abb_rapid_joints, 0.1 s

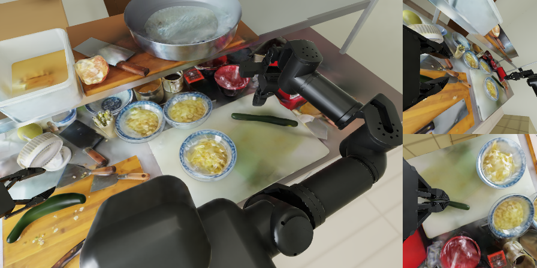R joints 51 -92 -62 -100 -9 32 92, 409 -502 156, 6 14 -99, 94 -33 1, 0. L joints 53 77 59 -125 41 5 -53, 402 255 202, 38 -76 -53, -89 -15 -43, 54. Camera -20 -46 819, 50 -24 -83, -44 -90 0
T_ROB_R: MoveAbsJ [51.3,-92.1,-62.0,-100.3,-9.0,31.5,91.6], vmax, fine, tool0;
T_ROB_R: g_MoveTo 0.0;
T_ROB_L: MoveAbsJ [52.9,77.1,59.3,-124.6,40.9,5.1,-52.7], vmax, fine, tool0;
T_ROB_L: g_MoveTo 54.5;

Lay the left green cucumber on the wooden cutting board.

T_ROB_R: MoveAbsJ [51.1,-92.0,-62.2,-100.2,-8.9,31.8,91.6], vmax, fine, tool0;
T_ROB_R: g_MoveTo 0.5;
T_ROB_L: MoveAbsJ [52.9,77.1,59.3,-124.7,40.6,5.3,-52.6], vmax, fine, tool0;
T_ROB_L: g_MoveTo 53.7;
